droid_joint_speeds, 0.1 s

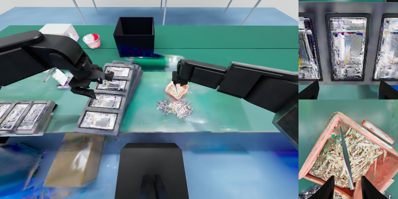R joints -59 26 83 -81 -79 -62 65, 604 -167 90, 10 -6 -99, -13 -99 5, 33. L joints 68 -58 -77 109 76 -45 -88, 454 249 244, 0 0 -100, -100 9 0, 76. Torso joints 60. Base. Camera 217 23 573, 49 0 -87, 0 -100 0

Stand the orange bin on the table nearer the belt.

[0.20, -0.21, -0.08, -0.18, 0.23, -0.77, -0.35, 0.66, 0.00, 0.00, 0.00, 0.00, 0.00, 0.00, 0.00, 0.24, 0.000, 0.000, 0.000, 0.00]
